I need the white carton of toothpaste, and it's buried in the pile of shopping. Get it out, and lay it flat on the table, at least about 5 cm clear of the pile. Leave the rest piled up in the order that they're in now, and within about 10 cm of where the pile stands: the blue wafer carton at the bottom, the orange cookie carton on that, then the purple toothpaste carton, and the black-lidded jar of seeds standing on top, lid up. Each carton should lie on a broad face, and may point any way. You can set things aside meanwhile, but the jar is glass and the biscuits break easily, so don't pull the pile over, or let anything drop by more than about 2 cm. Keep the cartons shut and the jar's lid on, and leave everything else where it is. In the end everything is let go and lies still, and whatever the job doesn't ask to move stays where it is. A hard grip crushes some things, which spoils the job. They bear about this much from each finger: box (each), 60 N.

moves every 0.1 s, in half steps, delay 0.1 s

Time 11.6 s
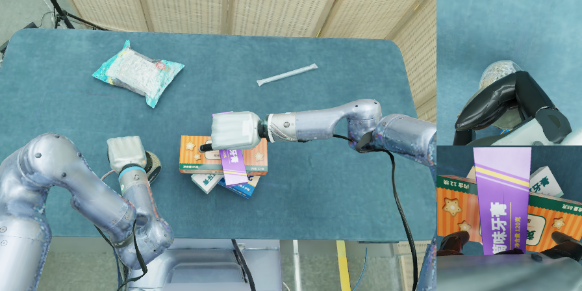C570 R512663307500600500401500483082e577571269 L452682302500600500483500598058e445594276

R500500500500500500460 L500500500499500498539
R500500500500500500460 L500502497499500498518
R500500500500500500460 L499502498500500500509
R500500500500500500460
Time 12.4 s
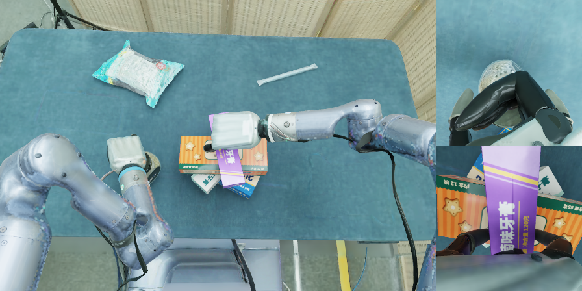C570 R512663307500600500401500483051e578570268 L451682302500600500482500598095e444593276

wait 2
R500488500 L500490500
R500476500 L500478500
R516456501500508500490 L503462500
R532446500500516500490 L507454503499502498500
R570450502500530500490 L528454512496504498500
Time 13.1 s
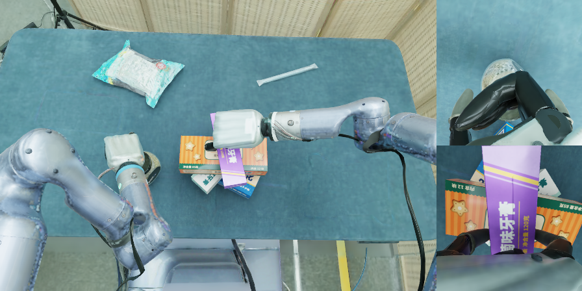C570 R514658306500600499401500487050e580566266 L451677302501600499482501598095e444590276

R600458500500538500490 L547460518493506500500
R625482500499542498490 L577460526492508499500
R631500498499542498490 L594456529490508497500
R631528495499542498490 L610456527489510495500
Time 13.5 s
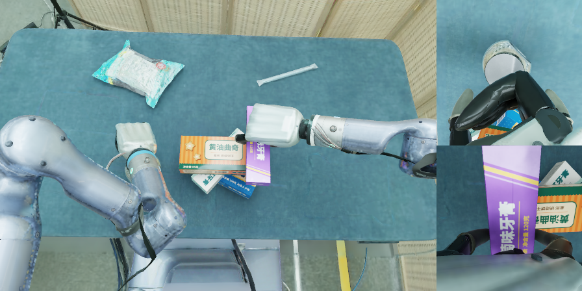C570 R533651305500600499401500511050e591558256 L462669306499600493487506599095e447581276

R626548494497540500490 L614458522489510495500
R606574491496536501490 L620462513489508495500
R589592491497532500490 L619466506488508496500
R564608489497526502490 L620474493488510496500
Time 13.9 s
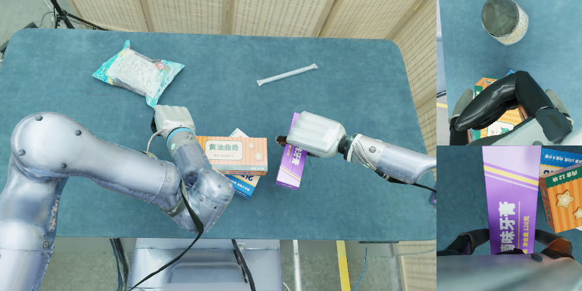C570 R559665304502600499408502538050e601566249 L486660310499599484494516599095e459575274

R547614494497522502490 L617476488488510496500
R525602494497514502490 L601488483488510496500
R511588495500510503490 L584496484490508497500e549516480
R502564499 L551506486492506499500
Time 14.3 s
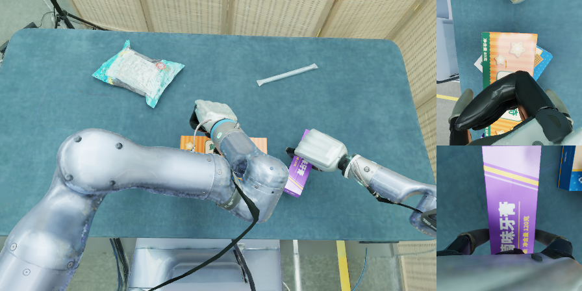C570 R566684304502600498412503548050e605581248 L504657309499597477500523597095e470574270

R498548497 L530512491496504498500
R497520500 L513508494
R498506497 L508502494
hold
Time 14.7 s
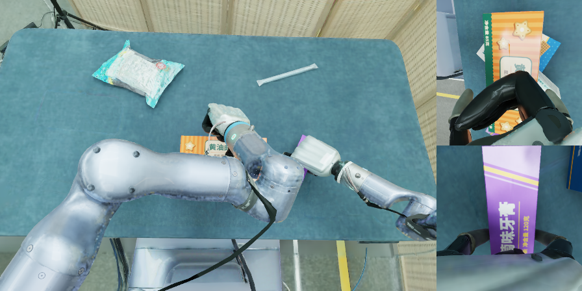C570 R566692303501600498413502549050e604590248 L509659307499597475502525597095e474577269

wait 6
R500506500 L497526500
R500512500 L496546501500502500500
R497512500 L494540502
R498512497 L495526493
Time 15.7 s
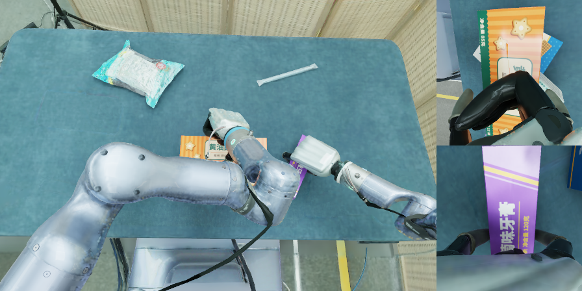C570 R566693304501600498413501549050e604591248 L510664307499597475504525597095e474580269

R499512498 L497524485
R499512498 L496522483501500502500
R499510498 L495518493507500500500
R498508497 L497518500510500500500
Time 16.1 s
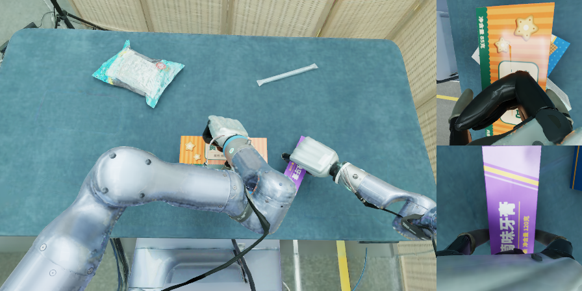C570 R566695304501600498413501549050e604593248 L510668304500597476503524597095e475583268

R498508497 L496518498508502501500
R499508498 L497516500507500503500
R499506498 L497512500506500501500
R499510498 L500510503510500500500
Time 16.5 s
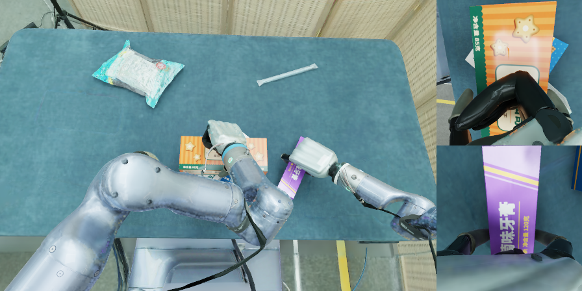C570 R566697304501600498413501549050e603595248 L509671304500598482503518598096e477586267

R499514498 L499510508513502501500
R499512496 L499508506508502501500
R498504497
hold
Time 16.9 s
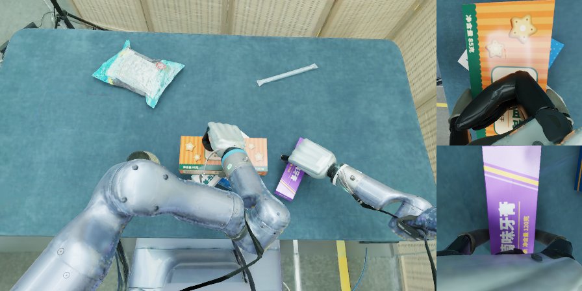C570 R566698304501600498413501549050e603596248 L509673305500599487504513599096e478587266

hold
hold
R500500500498502501540 L500500503500500500460
R500500500498502501540 L500500500500500500460
R500502500499500498540 L500500500500500500460
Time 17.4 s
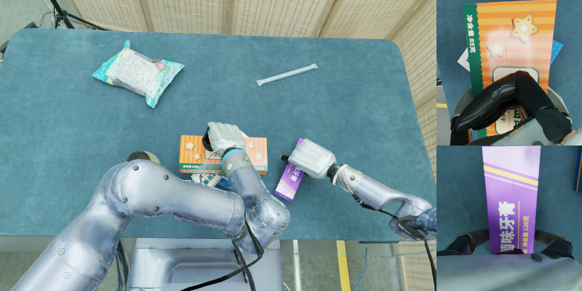C570 R566698303500600498413501550073e603596248 L509673305500599488504512599089e478587266

R500502500499500498525 L500500500500500500460
R501500502500500500515 L500500500500500500460
R501500502500500500506 L500500500500500500460
hold
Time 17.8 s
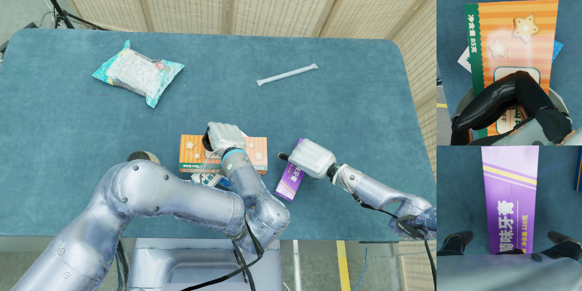C570 R566698304500600498413502550096e603596248 L509673305500599488504512599088e478587266

hold
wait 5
R500492497 L500488500
R502482499 L500478500
R502454503 L492470513
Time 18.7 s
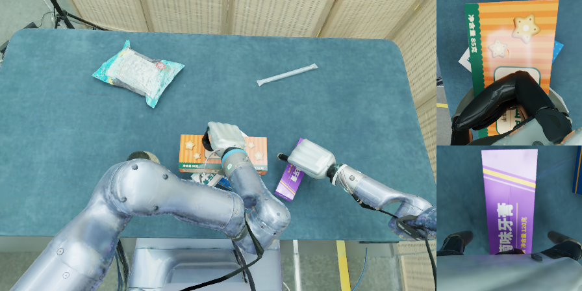C570 R565697303500600497413502550096e603594248 L509672305499599488504512599088e477586267

R503430505 L482468523
R484414509504504499500 L458472547500496500490
R465412510503508498500 L441476566
R426422506501512502500 L424480586
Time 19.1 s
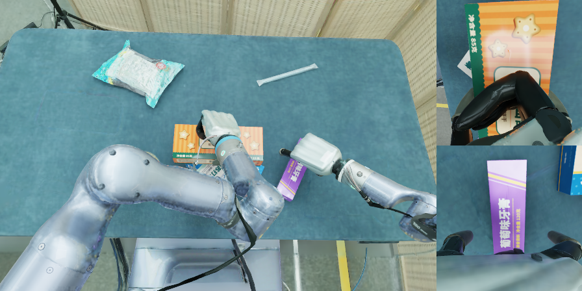C570 R561682303500600497414502551096e605582248 L502665313499599487503513599088e470582270

R404430509503514500500 L420486591500496500490
R382450503500514503500 L417494593
R375462503498516504500 L418498595499496498490
R366480497495518506500 L424506586
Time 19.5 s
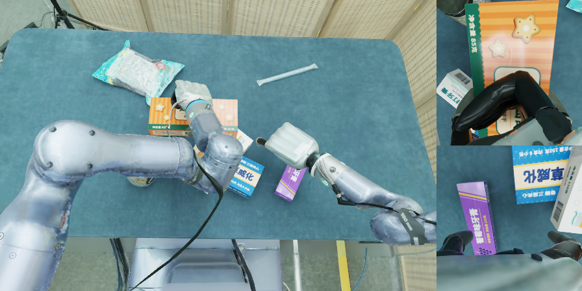C570 R540671304503600501418502558096e601577251 L486664332498599487502513599088e457580275

R362488500497518507500 L431512576499496498490
R378504498498514504500 L456518548
R394514499498512501500 L474516529
R430518501501510502500 L493514510
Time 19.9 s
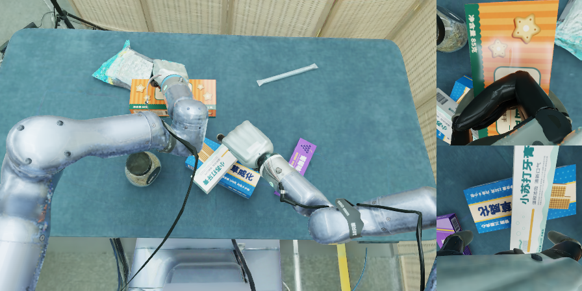C570 R516672305501600500425501566096e586584265 L476667343499599486500514599088e450582276

R459520497501506502500 L495510503
R488514501 L498506501
R496504501 L498502501
hold
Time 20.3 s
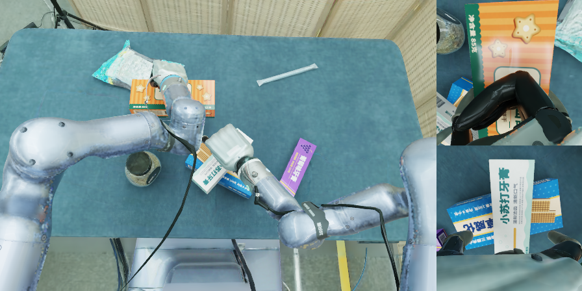C570 R510674304500600500427500568096e578590269 L476668343499599486500514599088e450583276

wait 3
R500514503
R500528503
R500524497
R502522496
